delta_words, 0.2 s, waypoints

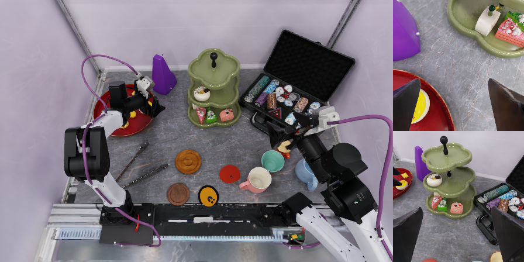R 225 576 359, -36 -4 93, 93 4 36, 87. L -199 820 613, 67 38 63, 68 1 -73, 84. Camera 954, -3 87 49, 100 3 0

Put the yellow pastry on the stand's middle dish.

R right 0 tipaway 0 L left 33 down 6 away 7 cw 6 open 1
